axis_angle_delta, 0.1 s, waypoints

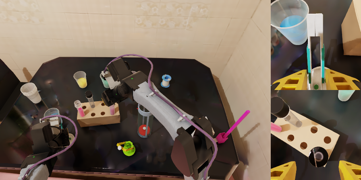R 386 96 199, 37 45 -81, 67 -74 -10, 50. L 262 324 82, 74 20 -64, 27 -96 1, 19. Camera -61 -31 788, 64 4 -77, 7 -100 0

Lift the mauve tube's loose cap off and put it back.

right position: 0.0 0.0 0.0; rotation: 0.08 -0.10 -0.99 0.6; gripper: 5.0
left position: -0.1 -0.1 -0.2; rotation: 0.49 -0.77 -0.42 0.3; gripper: 1.9
